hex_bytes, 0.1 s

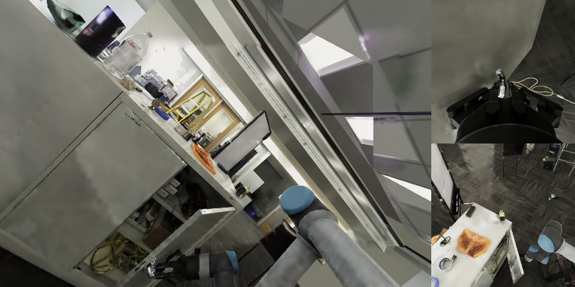R 246 526 490, -64 77 -7, 69 53 -50, 18. Camera 184, 6 5 100, 68 -73 0

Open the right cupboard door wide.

7FB82B7E67E87EA7E0C8D
